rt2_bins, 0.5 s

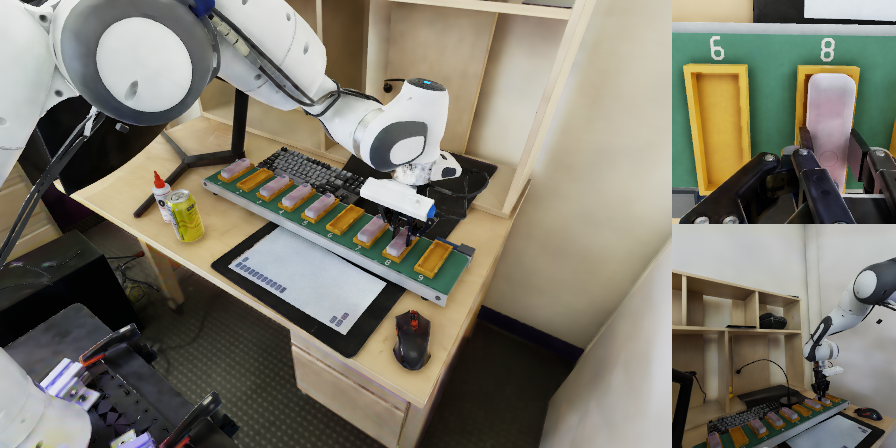R 681 -219 67, 0 1 -100, 0 100 1, 30. Camera 86 -468 632, 62 45 -64, 58 -81 -1

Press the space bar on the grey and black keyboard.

0 128 128 140 126 128 128 123
